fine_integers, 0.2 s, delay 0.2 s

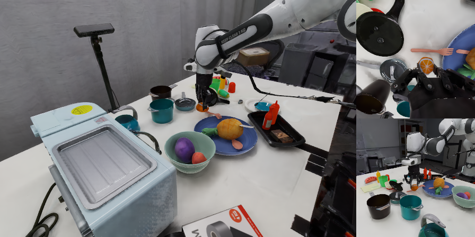R 753 -87 63, 0 0 -100, -87 50 0, 44. Camera 311 572 492, 57 -62 -54, -75 -66 -2
75279,-8743,6311,15734,-27179,4,4380

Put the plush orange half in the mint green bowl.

74917,-8700,6525,15718,-27155,-49,393
